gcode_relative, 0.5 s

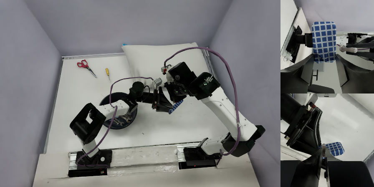R 228 -120 283, 41 26 -88, 53 -85 0, 8. L 201 -113 225, -16 -99 -5, -2 -5 100, 51. Camera -111 41 969, 47 -1 -88, -3 -100 -1

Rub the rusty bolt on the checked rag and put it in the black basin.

T1 G91 G1 X0.0 Y0.0 Z0.0 A0.0 B0.0 C0.0 S0.5
T2 G91 G1 X0.1 Y0.9 Z-0.2 A0.0 B0.0 C0.0 S11.6
